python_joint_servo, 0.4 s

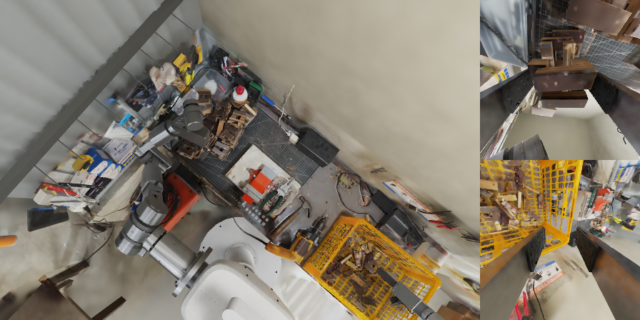R joints 151 -41 -97 -105 106 116 -126, 375 -360 341, 17 62 -77, -6 78 62, 40. L joints -108 -58 102 -118 -59 139 -54, 312 548 128, -33 -4 -94, 23 -97 -4, 69. Camera 235 189 1533, 12 10 -99, 62 -78 0
right.servo_j([2.633, -0.711, -1.702, -1.826, 1.842, 2.018, -2.202])
right.gripper.move(0.040)
left.servo_j([-1.891, -1.009, 1.775, -2.058, -1.037, 2.422, -0.940])
left.gripper.move(0.069)

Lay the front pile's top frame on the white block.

right.servo_j([2.630, -0.709, -1.704, -1.827, 1.837, 2.018, -2.202])
left.servo_j([-2.188, -1.104, 2.020, -1.819, -1.277, 2.512, -1.167])
left.gripper.move(0.027)
